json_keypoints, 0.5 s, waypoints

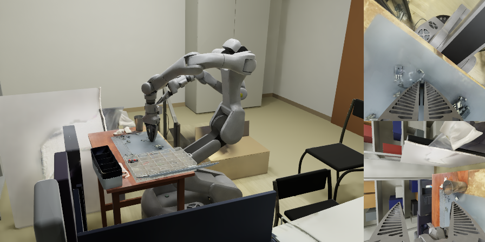R 431 -244 241, 93 1 -38, -38 -3 -93, 119. L 500 -49 11, 0 0 -100, -62 78 0, 8. Camera 949 1755 809, -32 -88 -34, -94 34 0
{"right": {"points": [319.6, -245.0, 286.4, 456.9, -241.7, 305.7, 404.7, -245.4, 176.9]}, "left": {"points": [500.4, -49.0, 131.4, 491.4, -38.3, 11.4, 508.8, -60.1, 11.4]}}

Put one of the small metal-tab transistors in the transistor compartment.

{"left": {"points": [499.1, -12.2, 204.6, 491.3, -6.4, 84.6, 507.5, -19.1, 84.7]}}
